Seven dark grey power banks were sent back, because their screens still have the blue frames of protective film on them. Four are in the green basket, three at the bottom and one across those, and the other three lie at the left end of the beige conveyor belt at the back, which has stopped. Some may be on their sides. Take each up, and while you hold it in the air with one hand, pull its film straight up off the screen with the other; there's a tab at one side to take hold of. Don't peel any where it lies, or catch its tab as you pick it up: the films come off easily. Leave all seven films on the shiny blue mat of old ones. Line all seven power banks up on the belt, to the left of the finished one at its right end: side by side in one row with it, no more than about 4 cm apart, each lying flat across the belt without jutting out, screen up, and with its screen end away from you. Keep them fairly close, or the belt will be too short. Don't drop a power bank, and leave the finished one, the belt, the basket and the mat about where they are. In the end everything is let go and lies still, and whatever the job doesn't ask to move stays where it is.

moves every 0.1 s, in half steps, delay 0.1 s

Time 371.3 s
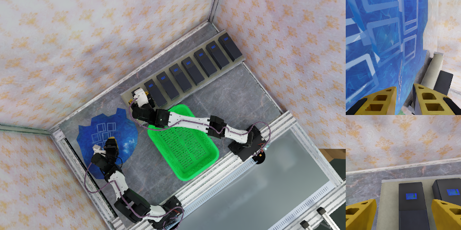C583 R460812310448552568584513553063 L421848258498555583499416555018

R524728464476488436500 L499488484
R521766464473486429500 L499502488
R521770464472486427500 L502508492
R521770464472486427500 L503508493
R521770464473486429500 L503506493
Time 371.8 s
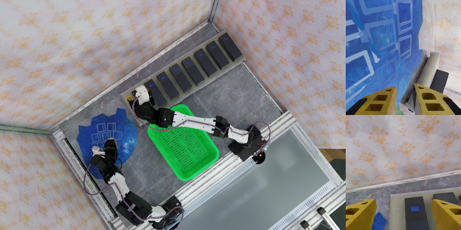C583 R460801311446546570583518553063 L421845257497555584499416555018

R521766467473486429500 L501506494
R519756470476488432500 L502504496
R516728474478490440500
R520684479482492452500
R526594475487494463500 L502476484
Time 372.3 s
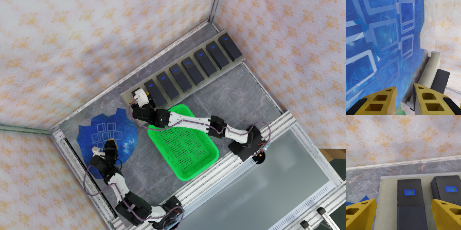C583 R461823308453562564583505556063 L421845256498555584499416555018

R530510473493498476500 L502452467
R536440456497500485500 L501416463501500502534
R537396441 L501390470501500502534
R542386430 L505396482500502500518
R552378434 L503408491
